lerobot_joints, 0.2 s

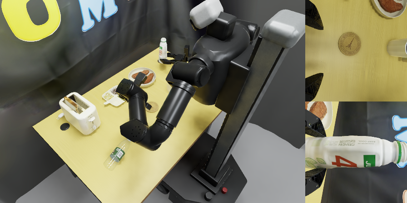R joints 2 -23 9 -74 -23 -21 19, 544 -260 106, 93 34 -9, 35 -94 0, 61. L joints 15 61 -4 -136 0 42 -68, 289 212 136, 0 -50 -87, -100 -7 4, 89. Camera -322 819 1110, 45 -50 -74, -74 -67 1
{"right_j1.pos": 1.6, "right_j2.pos": -23.2, "right_j3.pos": 9.4, "right_j4.pos": -73.8, "right_j5.pos": -23.1, "right_j6.pos": -21.1, "right_j7.pos": 18.7, "right_grip.pos": 66, "left_j1.pos": 14.7, "left_j2.pos": 60.9, "left_j3.pos": -4.3, "left_j4.pos": -135.5, "left_j5.pos": 0.4, "left_j6.pos": 42.4, "left_j7.pos": -68.0, "left_grip.pos": 97}

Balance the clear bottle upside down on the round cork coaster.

{"right_j1.pos": 1.6, "right_j2.pos": -23.2, "right_j3.pos": 9.4, "right_j4.pos": -73.8, "right_j5.pos": -23.1, "right_j6.pos": -21.1, "right_j7.pos": 18.7, "right_grip.pos": 60, "left_j1.pos": 34.1, "left_j2.pos": 60.9, "left_j3.pos": 15.9, "left_j4.pos": -130.2, "left_j5.pos": 1.7, "left_j6.pos": 30.2, "left_j7.pos": -69.4, "left_grip.pos": 96}
